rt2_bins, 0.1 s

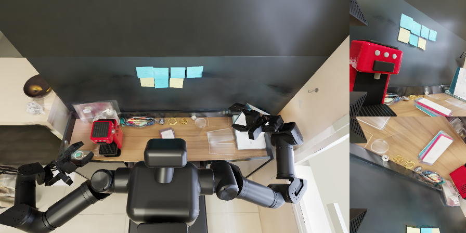R 395 -342 282, 45 69 -57, 54 30 79, 108. L 232 416 232, 74 -68 0, -15 -16 -98, 108. Camera -170 -33 1296, 48 -1 -88, 0 -100 1

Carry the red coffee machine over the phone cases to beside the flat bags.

0 127 130 128 127 125 131 0 129 129 129 131 125 125 0
